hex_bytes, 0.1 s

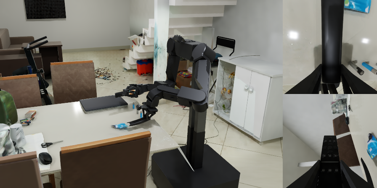R -108 640 1774, -61 -8 -79, 11 98 -18, 35. L 32 744 1586, -28 95 14, -51 -26 82, 34. Camera 813, 0 34 94, 100 0 0

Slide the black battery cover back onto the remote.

800800800800800800FFF7F58FD7AF68C8017EBFFF
